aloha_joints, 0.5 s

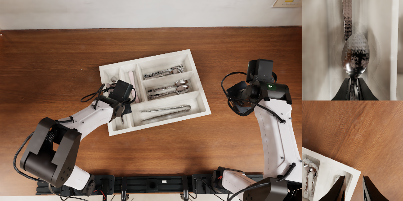R joints -10 77 65 -60 0 52, 284 -297 181, 29 -5 -96, -85 -48 -23, 20. L joints -26 97 48 -23 -13 -35, 314 140 35, 34 6 -94, 20 -98 1, 10. Camera 23 4 882, 35 0 -94, -1 -100 0
[-0.449, 1.686, 0.838, -0.408, -0.221, -0.611, 0.11, -0.175, 1.336, 1.126, -1.050, -0.005, 0.901, 0.22]

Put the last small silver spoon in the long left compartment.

[-0.444, 1.722, 0.843, -0.406, -0.217, -0.606, 0.00, -0.175, 1.336, 1.126, -1.050, -0.005, 0.901, 0.23]
